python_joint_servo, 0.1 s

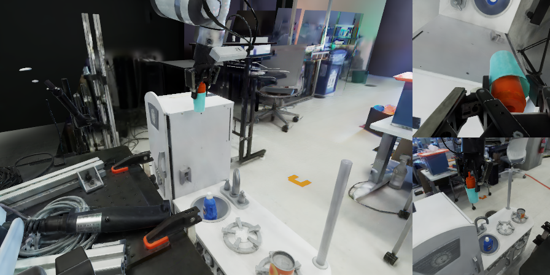R joints -3 33 28 -107 -2 137 -88, 580 288 456, -7 22 -97, -94 -34 -1, 48. Camera 222 -418 647, 44 80 -41, 88 -48 0
arm.servo_j([-0.057, 0.568, 0.492, -1.863, -0.026, 2.386, -1.531])
arm.gripper.move(0.048)

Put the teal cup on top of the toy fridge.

arm.servo_j([0.098, 0.678, 0.474, -1.586, -0.057, 2.233, -1.400])
arm.gripper.move(0.008)
